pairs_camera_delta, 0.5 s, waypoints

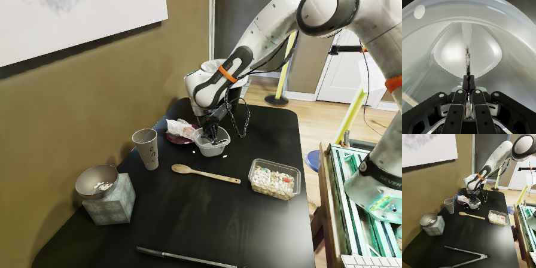R 64 47 933, 30 85 43, 51 -52 69, 6. Camera 637, -3 -80 -59

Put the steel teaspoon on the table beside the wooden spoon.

position x=+20 y=-67 z=-66 rotation rx=+0.3 ry=+0.5 rz=+0.1 grip=-6
